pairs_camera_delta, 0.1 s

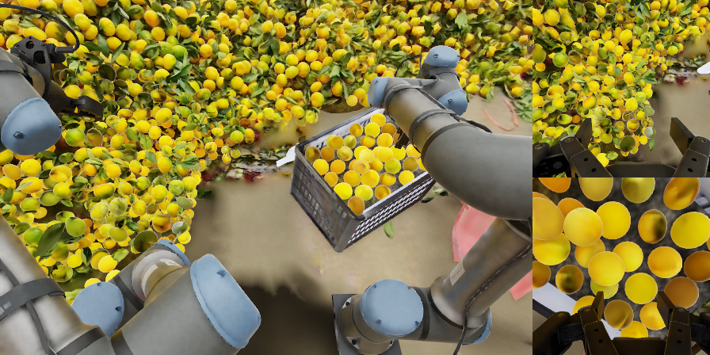R 442 -127 1042, -2 57 82, 33 -77 55, 63. L -425 -136 721, -1 12 99, 100 -2 1, 87. Camera 1125, 2 -57 -82

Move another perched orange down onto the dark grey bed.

R: position x=-14 y=+5 z=-7 rotation rx=+0.5 ry=-8.0 rz=-11.6 grip=+1 | L: grip=+1
